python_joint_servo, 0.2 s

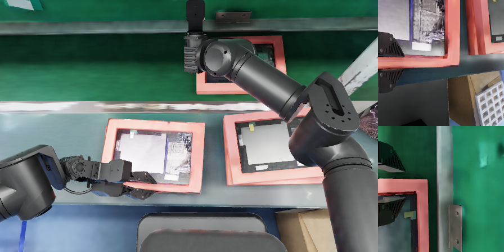R joints -74 -6 81 -51 -111 27 -53, 669 7 74, 58 0 -82, 0 -100 0, 45. L joints 52 89 23 -142 30 26 -39, 218 151 59, -4 -57 -82, -100 6 0, 19. Camera 149 1 852, 30 5 -95, 2 -100 -4
right.servo_j([-1.292, -0.108, 1.420, -0.892, -1.945, 0.478, -0.923])
right.gripper.move(0.045)
left.servo_j([0.915, 1.551, 0.402, -2.485, 0.524, 0.458, -0.677])
left.gripper.move(0.019)

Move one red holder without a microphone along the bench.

left.servo_j([0.914, 1.553, 0.402, -2.486, 0.528, 0.462, -0.675])
left.gripper.move(0.003)
